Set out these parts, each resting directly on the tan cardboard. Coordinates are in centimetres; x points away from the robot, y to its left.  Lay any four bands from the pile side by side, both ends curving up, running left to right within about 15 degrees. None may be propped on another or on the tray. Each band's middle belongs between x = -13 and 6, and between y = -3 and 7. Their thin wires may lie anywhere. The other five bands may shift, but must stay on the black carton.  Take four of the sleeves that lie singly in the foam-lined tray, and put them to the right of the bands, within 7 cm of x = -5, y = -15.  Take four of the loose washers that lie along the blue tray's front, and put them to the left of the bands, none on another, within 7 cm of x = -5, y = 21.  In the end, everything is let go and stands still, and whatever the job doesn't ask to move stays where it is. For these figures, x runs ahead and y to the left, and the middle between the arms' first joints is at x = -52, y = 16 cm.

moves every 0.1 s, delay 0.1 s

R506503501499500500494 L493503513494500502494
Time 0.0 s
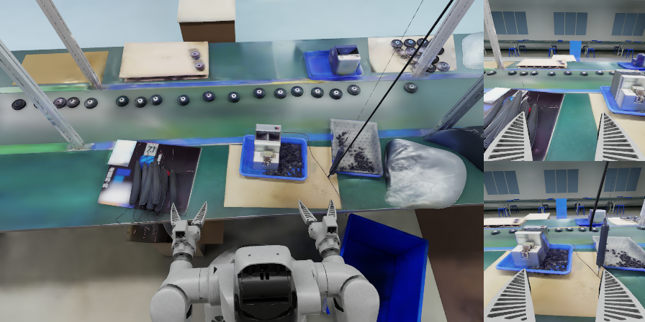C561 R572785362496537593600503502119e559734200 L445783358496535593600500504119e449737197

R512507502497500500494 L486505526489500504494
R512508502496500500500 L485500532489501504500
R512506503497500500493 L485499535488501504495e470589585
R513507503497500500493 L485498537488501504495e461582607
R512507503497500500500e512514505 L483498537492502505500e444546589
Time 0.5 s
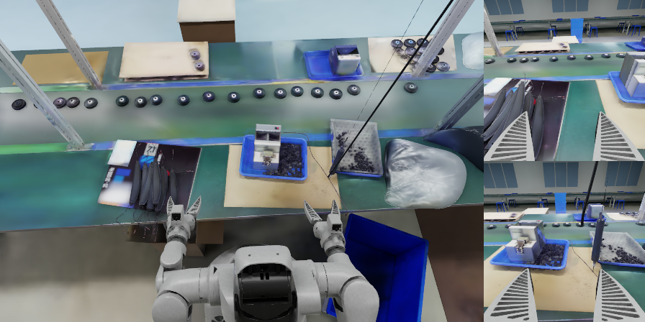C561 R579789362497542591600502502106e561739202 L438789369495555584600505502108e438758215

R506503502e511507502 L487494527495502505500e433509562
L490495515495500504500e433488546
R506503501498500500494 L486499519490500505494e419477570
R512507502497500500494 L478502528485501506494e389434587
R511507503497499500500 L471502534482501508500e375387595
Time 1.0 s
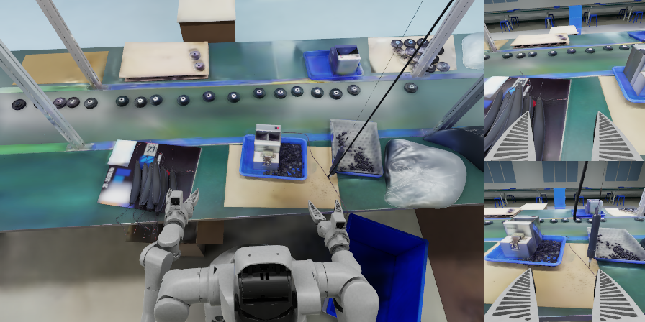C561 R583791363497545589600502502099e564744204 L438789377497560580600507499102e415760239

R511507503497499500494 L459501541479500509494e382354607
R512508503497500500494 L448503544475497511494e407340613
R512508503497500500500 L444504544475496512500e440342610
R513508502496499500493e517514509 L438500549476495513494e472338606
R507505502498499500493e514508505 L443491540484494512494e490382576
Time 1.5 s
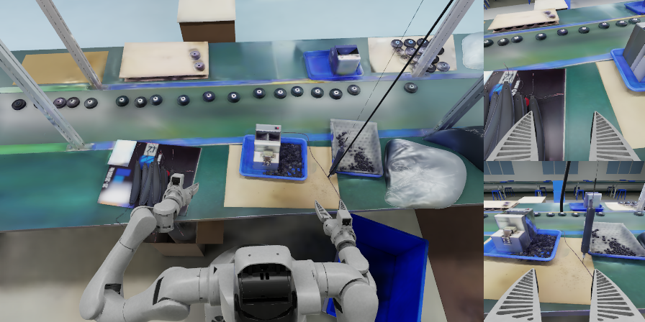C561 R589795364497550586600502503090e568750209 L436797388501578562599509487093e387730266

R508506502498500500500 L438483545487494512500e502432568
R509506502498500500500 L453475544494497509500
R514508503496500500494 L478483543491504506495e510508560
R516509504495499500494 L481483550488507506495e516501573
R518510506495499500490 L483483551487511507492e522483577
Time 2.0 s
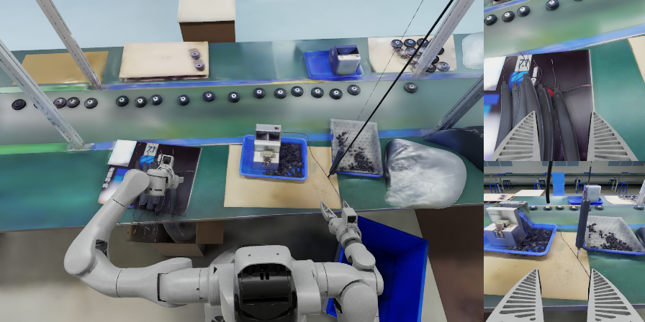C561 R595798365497555584600501503081e574755213 L417800396489589545598518489086e385709290

R517510507496499500494 L483482550487514508495e527452576
R517509507496500500490 L481480546488516509500e530431567
R518509507495500500494 L476478541488517510500e534422559
R517508509495499499492e528512522 L472475535490519511500e533426547
R516507511496499499500e529510522 L470472529491521512500e531437535
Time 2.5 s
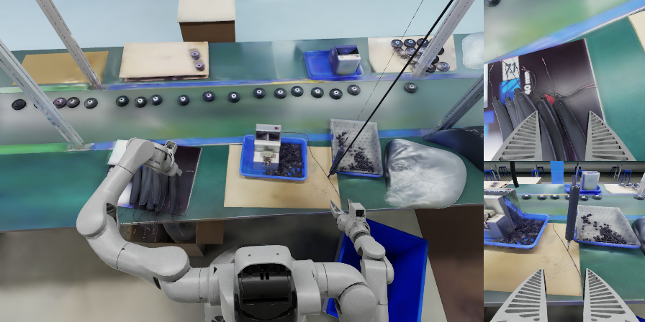C561 R604804368497562579600501503066e583764224 L415805407491595529593519468079e392699313

R518507511496499499492 L473474520493523511500e524448521
R519507511496499500495 L478480511494525511500e518458512
R517506513496499500494 L485483506495526509500e512465504
R516505515496499500500 L494485504496526507500e507473499
R515504516496499500494 L501488505498523505495
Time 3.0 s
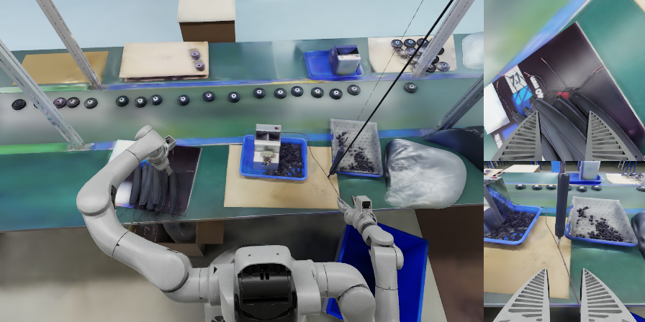C561 R613808374497568573600500505053e596768237 L405802409485597520570525433079e399682321

R515503517497499500500e529499525 L503493504498521504495
R515503518497499500494e530495523 L501497501497521504500
R519503517496499499500 L501497500497521504500
R517502518496499499495 L501498500497520504500
R514502519497499499500 L501499500497520503500
